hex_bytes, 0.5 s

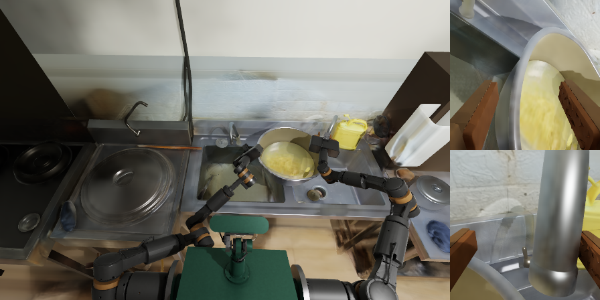R 550 912 865, 35 17 92, 94 0 -35, 55. L 145 924 765, 33 52 79, 74 -66 13, 36. Camera 1381, 0 77 64, 100 1 0

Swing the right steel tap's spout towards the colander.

8076B486C80080080041B800800800800800800806
